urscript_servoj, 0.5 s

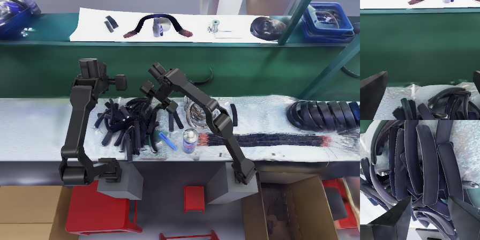R joints 47 133 133 -69 -20 78, 311 125 139, -4 48 -88, -46 -79 -41, 37. L joints 0 70 74 -43 0 0, 355 308 279, 78 1 -63, 1 -100 -1, 86. Camera -190 6 963, 46 -1 -89, 1 -100 2
servoj([0.8241, 2.3289, 2.3230, -1.2069, -0.3567, 1.3575]) # right
rq_move(147) # right
servoj([0.0052, 1.2190, 1.2947, -0.7558, 0.0004, 0.0058]) # left
rq_move(0) # left

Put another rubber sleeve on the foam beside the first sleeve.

servoj([0.8507, 2.3792, 2.2010, -1.0343, -0.3396, 1.3713]) # right
rq_move(146) # right
